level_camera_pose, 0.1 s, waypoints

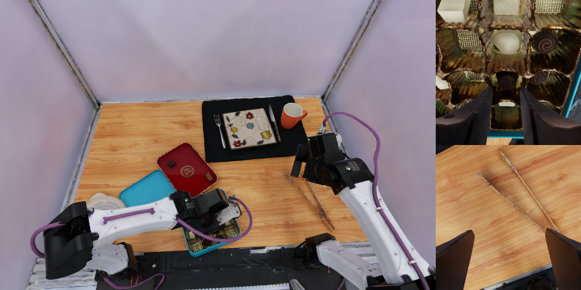R 310 690 343, 21 80 56, 95 -3 -31, 84. L -39 816 203, 30 95 11, 34 0 -94, 32. Camera 874, 1 83 55, 100 -1 0
R578672336521580556595497469084 L490704301530595511534500406032

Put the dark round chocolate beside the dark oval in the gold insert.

L491700301530595512533501406031
